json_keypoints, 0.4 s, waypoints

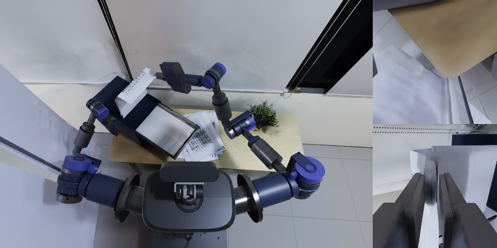R 533 144 590, 50 73 -47, -27 -39 -88, 10. L 419 475 212, 1 1 -100, -68 -73 -1, 90. Camera -157 3 1420, 45 0 -89, 0 -100 -1
{"right": {"points": [472.8, 57.3, 646.6, 536.9, 150.3, 603.4, 528.8, 138.6, 576.7]}, "left": {"points": [417.1, 474.2, 332.4, 381.3, 435.0, 211.6, 455.9, 515.2, 213.1]}}

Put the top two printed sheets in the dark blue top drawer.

{"right": {"points": [467.8, 45.0, 627.1, 529.4, 133.9, 574.1, 523.6, 125.4, 556.9]}, "left": {"points": [418.1, 475.2, 334.4, 382.2, 436.2, 213.5, 456.9, 516.4, 215.2]}}
